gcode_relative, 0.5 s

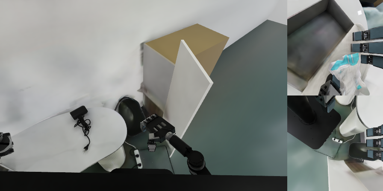R 349 -55 168, -30 -11 -95, -95 6 30, 114, tips -111 -40 144, -161 -173 131, -136 -196 130, -109 -214 123. L 180 954 89, 2 0 -100, -88 47 -2, 60, tips -110 55 138, -131 140 133, -94 144 136, -71 165 127. Base. Camera 42 0 956, 64 0 -77, 1 -100 2

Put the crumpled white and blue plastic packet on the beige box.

T2 G91 G1 X0.7 Y0.1 Z-0.7 A0.0 B0.0 C0.0 S96.0
T2 M100 (thumb) -0.3 -7.5 3.7
T2 M100 (index) -15.3 18.7 3.1
T2 M100 (middle) -27.0 34.1 -1.1
T2 M100 (ring) -24.0 32.7 -0.6
